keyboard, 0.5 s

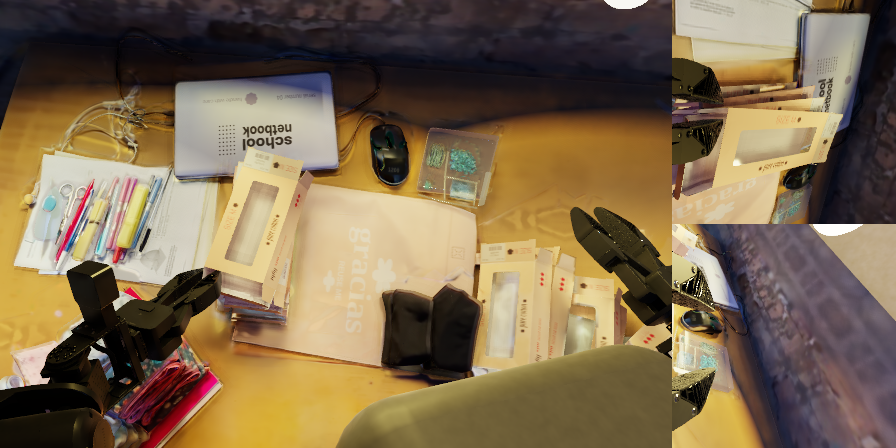R 345 646 231, -41 27 87, 81 55 20, 56. L -195 768 171, 43 60 68, 90 -35 -25, 14. Camera 869, 0 95 31, 100 0 0

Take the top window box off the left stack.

R> a147 f14 w10 k2 e13 j41 x1 L> d3 r2 s1 i3 j10 x14
